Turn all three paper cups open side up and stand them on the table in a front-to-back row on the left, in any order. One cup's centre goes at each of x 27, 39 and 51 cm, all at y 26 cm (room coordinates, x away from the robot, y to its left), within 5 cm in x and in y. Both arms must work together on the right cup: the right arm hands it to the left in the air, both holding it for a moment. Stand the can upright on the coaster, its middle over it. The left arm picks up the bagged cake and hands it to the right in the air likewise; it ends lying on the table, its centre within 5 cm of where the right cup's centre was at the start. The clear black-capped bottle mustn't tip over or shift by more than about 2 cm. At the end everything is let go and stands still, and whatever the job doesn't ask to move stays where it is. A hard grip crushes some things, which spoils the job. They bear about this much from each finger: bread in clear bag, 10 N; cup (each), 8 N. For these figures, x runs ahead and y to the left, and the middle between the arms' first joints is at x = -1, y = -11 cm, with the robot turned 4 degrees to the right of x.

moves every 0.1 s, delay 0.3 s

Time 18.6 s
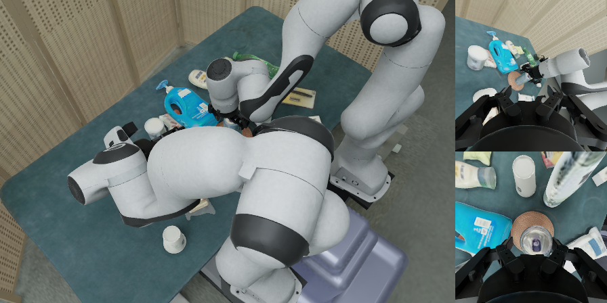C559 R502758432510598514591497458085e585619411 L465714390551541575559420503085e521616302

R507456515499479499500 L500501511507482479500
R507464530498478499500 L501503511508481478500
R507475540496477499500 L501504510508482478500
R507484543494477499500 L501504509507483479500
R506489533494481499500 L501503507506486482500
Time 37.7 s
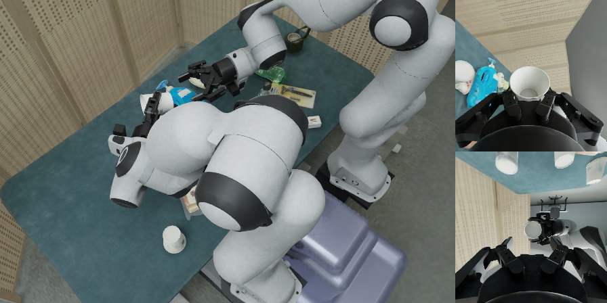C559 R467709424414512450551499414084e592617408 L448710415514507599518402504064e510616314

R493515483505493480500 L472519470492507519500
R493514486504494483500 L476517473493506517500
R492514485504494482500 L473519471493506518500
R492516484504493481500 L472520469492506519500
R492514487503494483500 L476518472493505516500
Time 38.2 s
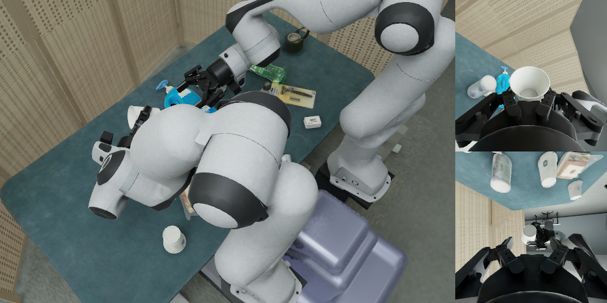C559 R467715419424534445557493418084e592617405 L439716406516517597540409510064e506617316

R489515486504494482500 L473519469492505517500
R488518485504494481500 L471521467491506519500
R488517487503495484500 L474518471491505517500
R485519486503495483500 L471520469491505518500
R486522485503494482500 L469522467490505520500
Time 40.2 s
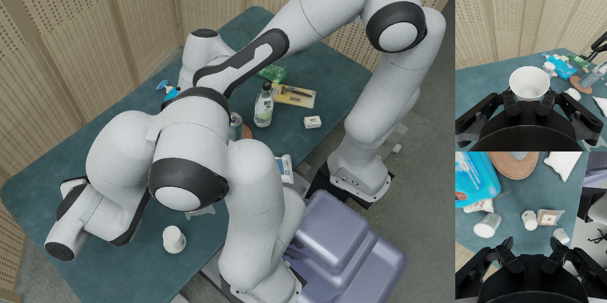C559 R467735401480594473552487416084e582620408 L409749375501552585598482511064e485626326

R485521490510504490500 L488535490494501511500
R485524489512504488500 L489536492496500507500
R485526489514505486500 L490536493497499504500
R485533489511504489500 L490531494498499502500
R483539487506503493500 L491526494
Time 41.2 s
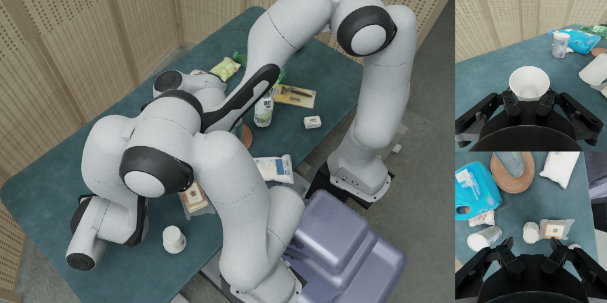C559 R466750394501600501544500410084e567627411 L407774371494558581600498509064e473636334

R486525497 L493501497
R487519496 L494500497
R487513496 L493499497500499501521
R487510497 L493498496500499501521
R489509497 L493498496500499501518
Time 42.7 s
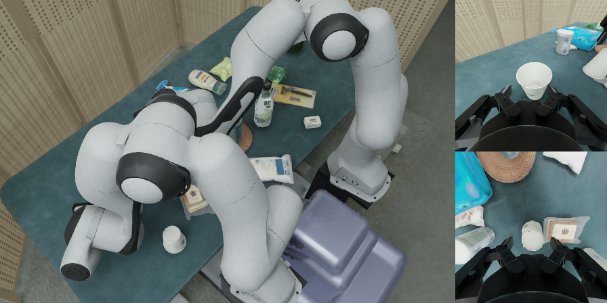C559 R462763394501600500543500410084e557635414 L402771363491558581599502510085e472635331

R503497500 L516465493500500496500
R503497500 L516472494500501496500
R503498500 L515478494499501496500
R503498500 L514481494498501496500
R504499500 L513483494498500496500
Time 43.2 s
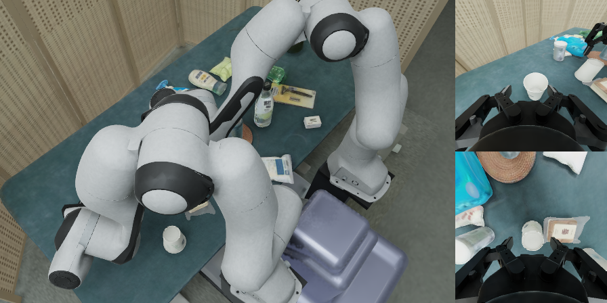C559 R462763394501600500543500410084e557635414 L403757358490556582599503510085e480628324

R504500500 L513484494498500496500
R503501500 L513484493498500496500
R502501500 L513485493498500497500
L512488494498500497500
L513491494498500497500
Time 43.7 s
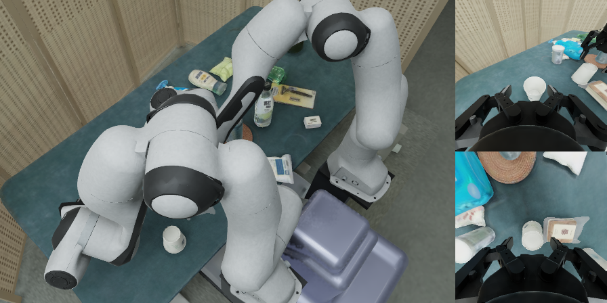C559 R462762394501600500543500410084e557634414 L403753358491556582600502510085e483626322

L513493495497500496500
L512494495497500496500
L512495495497500496500
L511495495497500497500
L510495496498500498500
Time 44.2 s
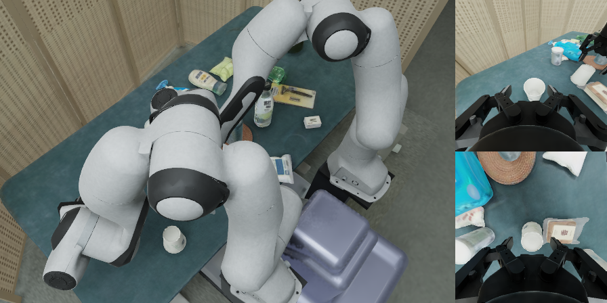C559 R463762394501600501543500410084e557634414 L403751357491556583599502510085e485625321

L507495498
L505497500
L502500501
L500502502
L499503501
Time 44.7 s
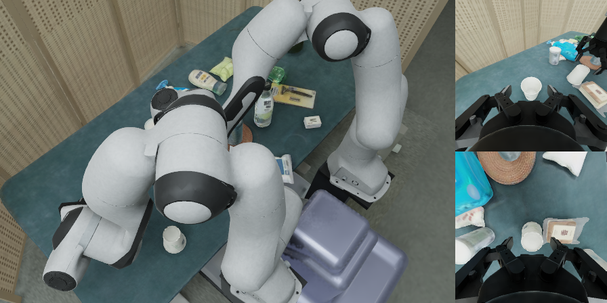C559 R463762394501600501543500410084e557634414 L406749356492557582600500510085e488623320

L498503500
L497503499
L497503499
L497503499
L498503499
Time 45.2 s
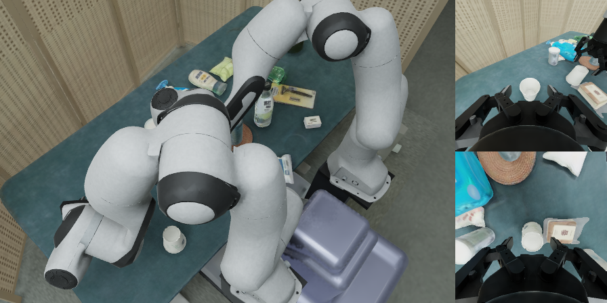C559 R462762394501600500543500410084e557634414 L407749356492558581600500510085e488623319

L498503500
L498503500
L497502500
L497501500
L497500500
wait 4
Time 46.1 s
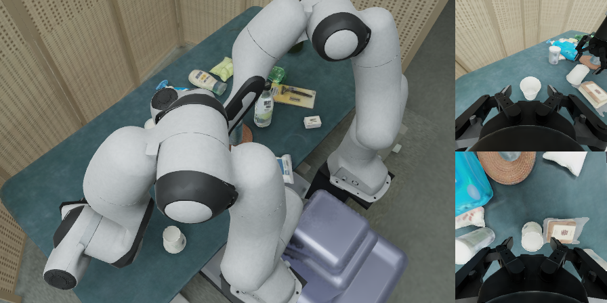C559 R462762394501600500543500410084e557634414 L406750356492558581600500510085e488623320

hold
R498503499
R497506499
R495509498
R494513497
R492516497
R491518497
R491517498501500500473
R491516499501500500473
R491514499501500501473
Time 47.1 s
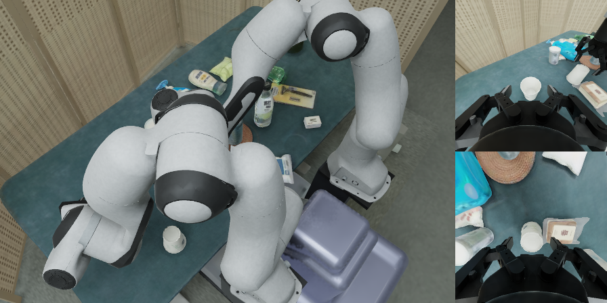C559 R463764393501600500543499410084e557635414 L406750356493558581600500509085e488623320

R491513499501500501488
R492512500
R493512501
R493512501
R493512501
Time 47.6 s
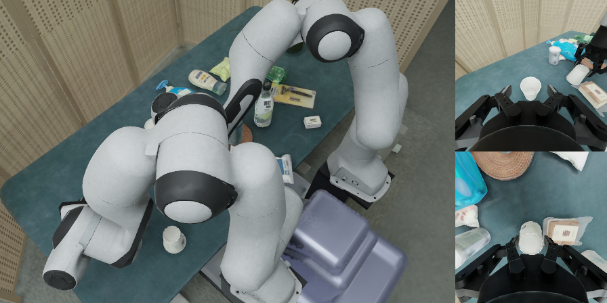C559 R462767393501600499543499410057e555637415 L406750356492558581600499510085e488623320

R493514501
R493516500
R493521500
R493524500
R493527500
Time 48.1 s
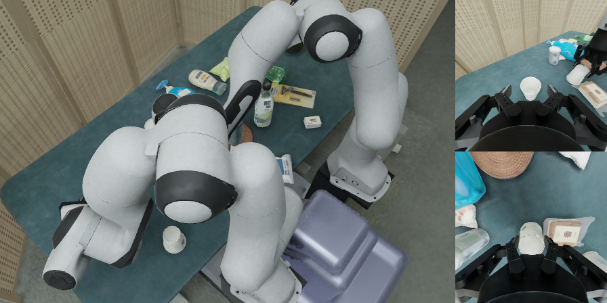C559 R462769393501600499543499410057e554637415 L406750356492558581600499510085e488623320

R493530500
R493530500
R493529500
R493515500
R493501500
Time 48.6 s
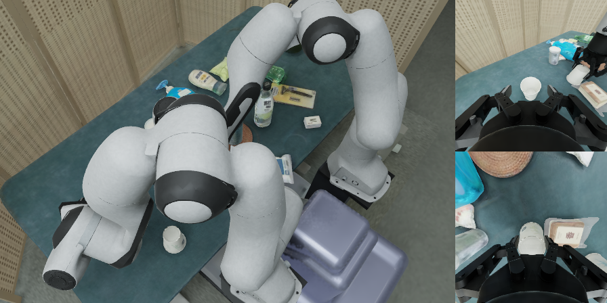C559 R462770393500600500543500410057e553638415 L406750356493558581600499510085e488623320

R493489500
R493477500
R496471502499500500500
R500468504498499500500
R504463512495498501500
R508460518493497502500
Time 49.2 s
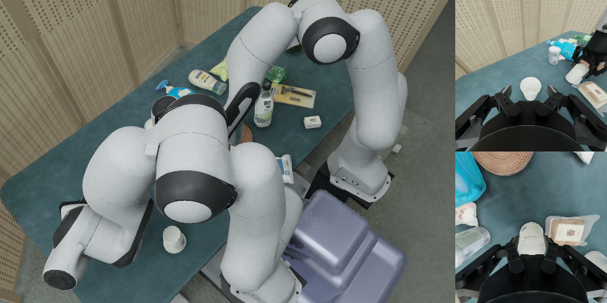C559 R460767393499600500542501409057e554637415 L406750356493558581600500509085e487624320

R511458524491497503500
R514457527491497504500
R516458525491497505500
R516458523491497505500
R516458521491497506500
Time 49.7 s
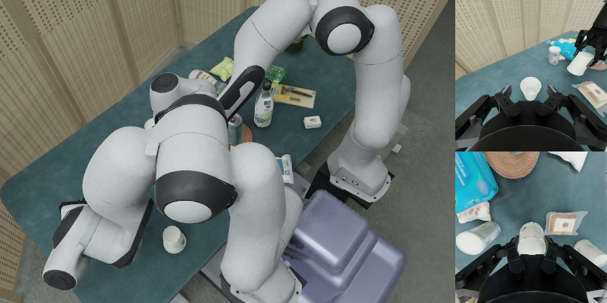C559 R458753399494599491543494410057e562631417 L406750356493558581600500509085e487624320

R515457521491497506500
R514468515494497504500
R514465517493496504500 L499489502502499494500
R513461517491496505500 L497478504503498489500
R512461516491496505500 L496463507505496481500
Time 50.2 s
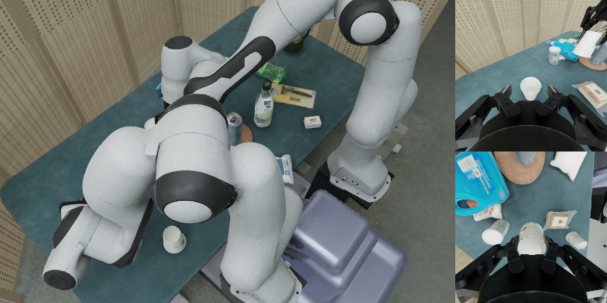C559 R460738409486597479545487412057e574625417 L406750356492558581600500510085e488623320

R511462517492497505500 L495452508505496476500
R508469511493498509500 L502448510506496474500
R505476505493498513500 L508449511505496473500
R505486500495498511500 L511465507503498480500
R506490500496500514500 L520472510503498479500
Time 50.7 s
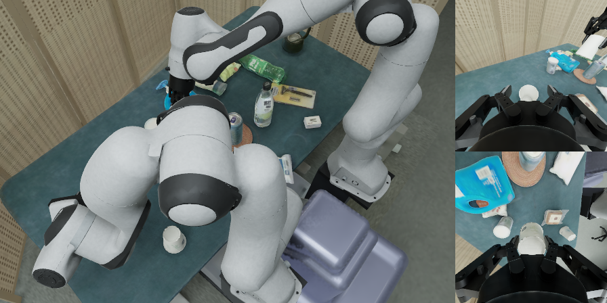C559 R462725416480593468547481414057e582621413 L404739360498551586597480514085e490622318

R505491501495501518500 L528476513503498477500
R506493501496501515500 L526484510501499480500
R508492505497501517500 L533485514502499479500
R506489505496502520500 L539485518503499477500
R505490504497501516500 L534489515502500481500
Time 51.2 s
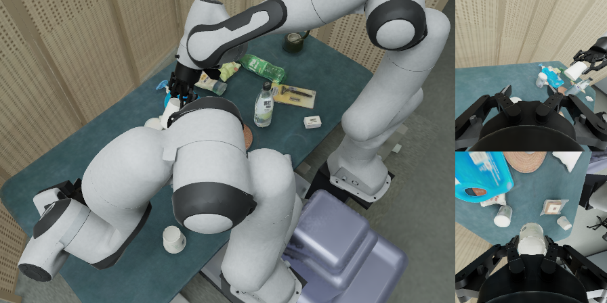C559 R462720416464584459550481416057e586619408 L408726366505543590588456516085e495620315

R507490506497502517500 L537487517502499480500
R505487506496502520500 L539485519503498478500
R504489505497501517500 L532487516502498481500
R506488506497502518500 L534485518503497480500
R504486503495502520500 L536483521504496478500
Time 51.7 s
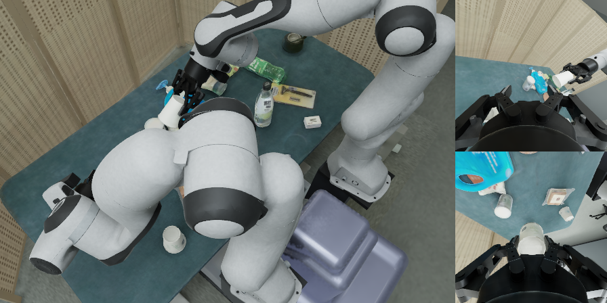C559 R462718417445570454551485415057e590618404 L419722372512536593576436515085e500619313

R504486501496501517500 L529486518504496481500
R505486502495501518500 L533485520504496479500
R504483502494501520500 L535483522505496477500
R504485501495501517500 L529486518504497481500
R504485503495501519500 L533484520504496480500
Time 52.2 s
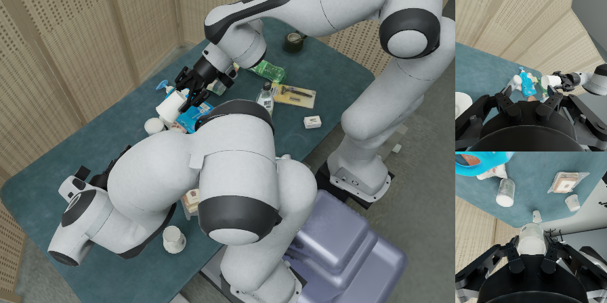C559 R462715419431555453550490414057e592617403 L429718378516527595560421513085e506617310

R503483504494502522500 L535483522505496477500
R503484503496502519500 L530485518504497481500
R504485505495502520500 L534484519505497479500
R502484505494503522500 L536483521505496477500
R501486504496502518500 L530486517504497481500
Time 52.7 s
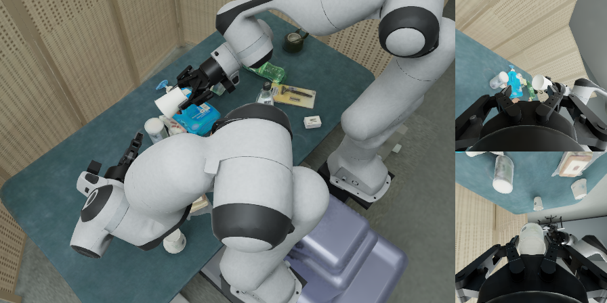C559 R462711419420533450551493414057e593617403 L440713385516517597539409509085e512616307

R501488506495503519500 L533485521504497480500
R499487507494503522500 L534484524505497477500
R498490506494503519500 L527487520503498481500
R497496507496503513500 L528489526502499483500
R497500507498503508500 L525491530502498485500
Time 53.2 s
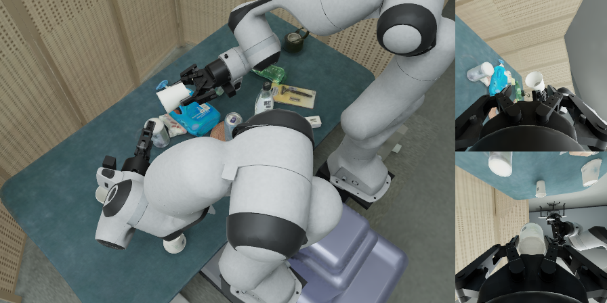C559 R463706419414512450550498413057e592617405 L449708392513506599518402503085e518616304

R496498505499502506500 L521493528500499488500
R496497504500502505500 L519496529499500491500
R496496504500502504500 L514498526498500494500
R497498504500501503500 L510498525498500495500
R498500502 L509499522498501496500
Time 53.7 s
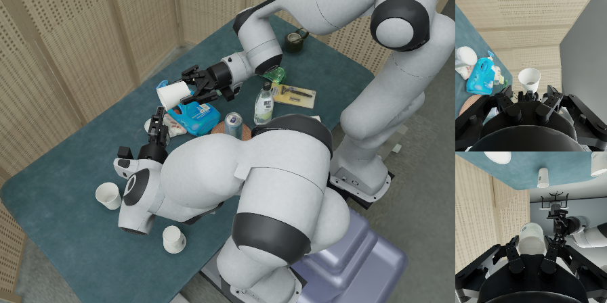C559 R463705420413503451549499413057e591618409 L457704402512499599504400498085e521616303

R498501500 L507499519498501496500
R498501499 L504500516497501497500
R498500498 L502501515497501497500
R498499498 L501501515497501497500
R498498499 L501501516497501497500
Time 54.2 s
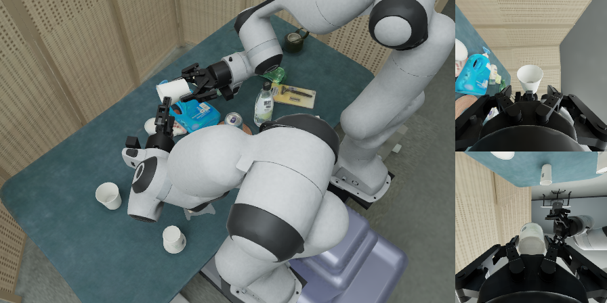C559 R463705421412501452548500412057e591618409 L460704409511498599502400498085e521616304

R498498500 L502502516497501497500
R499499501 L502503516497501497500
L501504513497502497500
L500504510497502497500
L499505508497501497500
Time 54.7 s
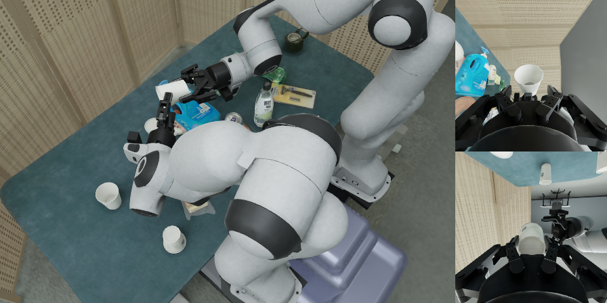C559 R462705421412500452548501412057e590618410 L461703412511498599502400498085e521616304

L499505508497501497500
L499506508497501496500
L500505508497501496500
L499505507498501497500
L499503505
L498503503
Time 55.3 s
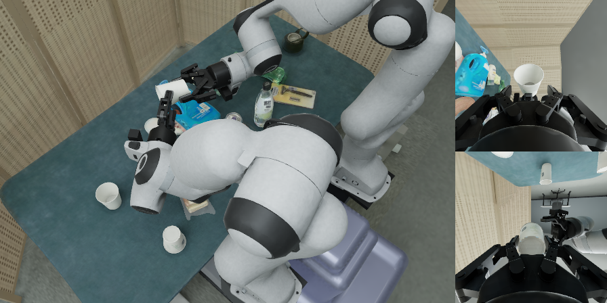C559 R462705421412500452548501412057e590618410 L461703414511499599501400499085e521616305

L498502500
L498500499
L499499498
L500498498
L500498498
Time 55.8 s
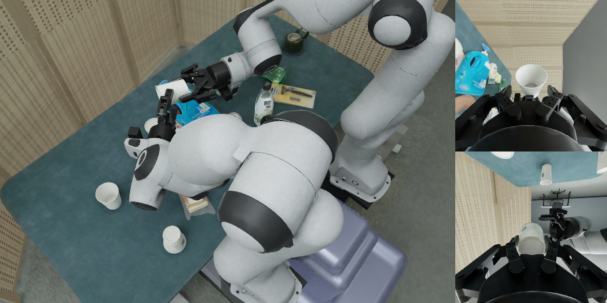C559 R462705421412501452548501412057e590618410 L461704415512501599499400501085e520616306

L501498498
L501498498
L502498499
L502498499
L502498499
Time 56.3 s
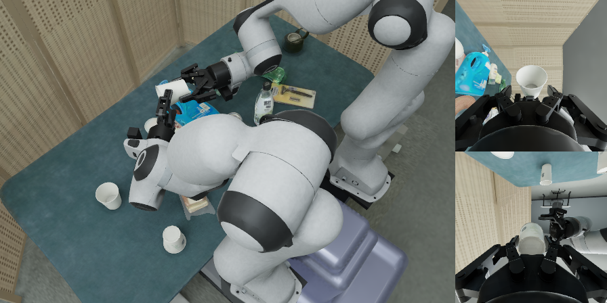C559 R462705421412501452548501412057e590618410 L460704415511500599499400501085e519616306

L502498499
L502498499
L502498499
L502498499
L502498499
L502498499
L502498499
L502499499
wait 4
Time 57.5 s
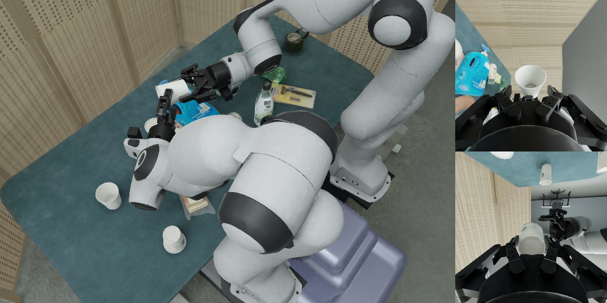C559 R462705421412501452548500412057e590618410 L461704415512500599500400500085e520616306

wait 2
L502499511
L505498523
L505498526
L504501527
L499504520
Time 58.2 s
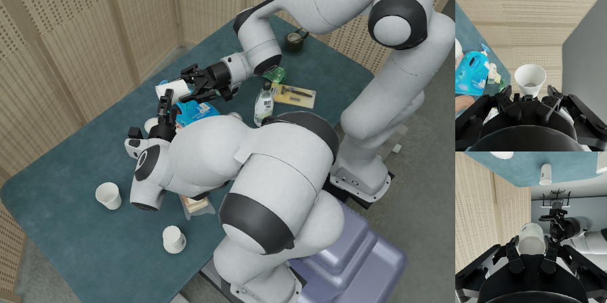C559 R462705421412501452548500412057e590618410 L461703416511499599499400499085e520616306

L495507514
L493509510497499501479
L493510508497499501479
L494510508497499501482
R501502500 L495505509
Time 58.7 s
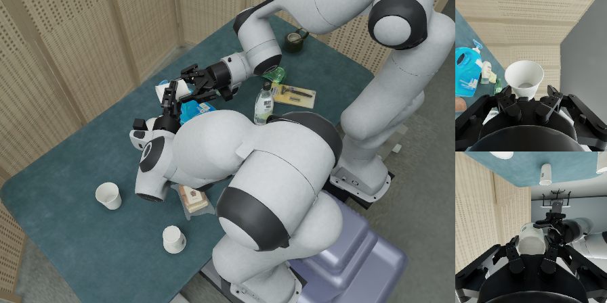C559 R462705421412501452548500412057e590618410 L464701421512497599498400497082e520616307

R502502499 L496504507
R502502499 L497503504
R502501499 L498503500
L499502498
L500501497
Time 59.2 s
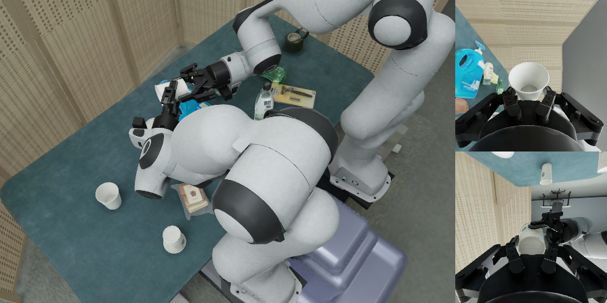C559 R462705421412501452548501412057e590618410 L463703423512499599499400499064e518616309

L500500497
L500499497
L499499496
L497499496
L496499495
L495499494
L494499494
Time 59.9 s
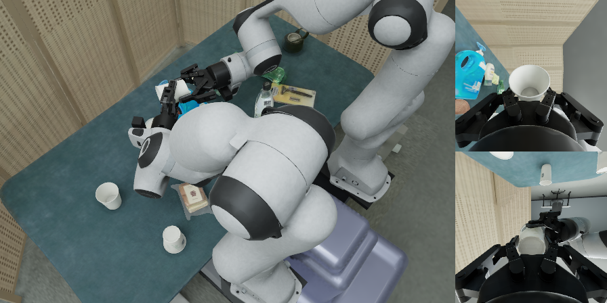C559 R462705421412501452548500412057e590618410 L462703423511500599499400500064e518616310

L493499493
R500499500500500501527 L486499489
R500499500500500501527 L479499485
R501499501500500501527 L470502476500502503500
R501499501500500501515 L467506469499504505500
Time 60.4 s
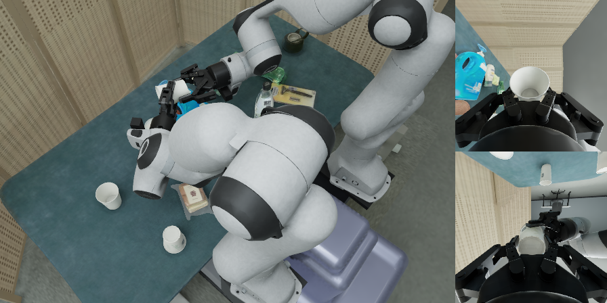C559 R462705421412501452548500412058e590618410 L461704423511500599499400500064e517616310

L473512463498507511500
L480518460497509517500
L490515470497508514500
L493516470497509515500
L496516467497510518500
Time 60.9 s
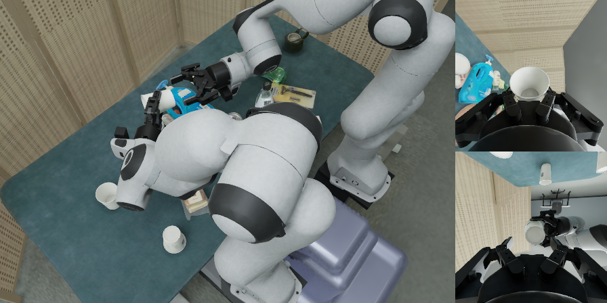C559 R462705421412501452548500412084e590618410 L449706412511504599510401503064e515616310

L497512473498509515500
L494514468497509516500
L494516464496510517500
L496513470497509514500
L494514467497509515500
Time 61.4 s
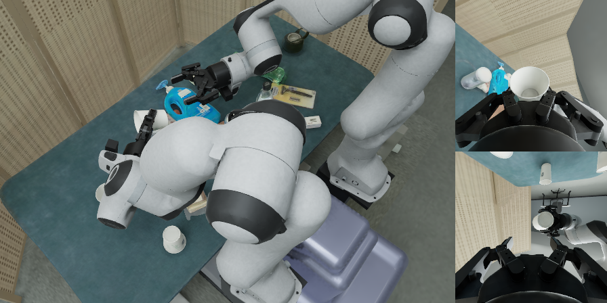C559 R462705421412500452548500412084e590618410 L446712401515512598531405507064e512616310

L494516464497510517500
L497513470498509514500
L495515466497509515500
L494517463496509517500
L496514469497508514500
